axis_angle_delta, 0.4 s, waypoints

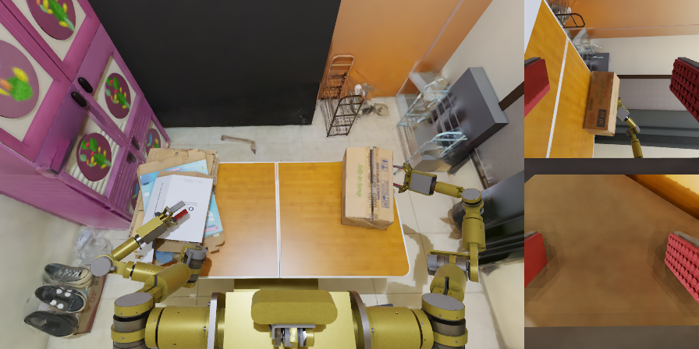R 640 -568 86, 57 52 -64, -77 5 -64, 81. L 420 390 245, 67 -73 -13, 5 -13 99, 81. Camera 54 49 1323, 43 2 -90, 0 -100 -2

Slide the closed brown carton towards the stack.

right position: 0.0 2.0 0.0; rotation: 0.24 0.00 0.97 2.5; gripper: 8.3
left position: 1.5 -2.0 0.0; rotation: 0.64 -0.13 -0.76 3.0; gripper: 8.3
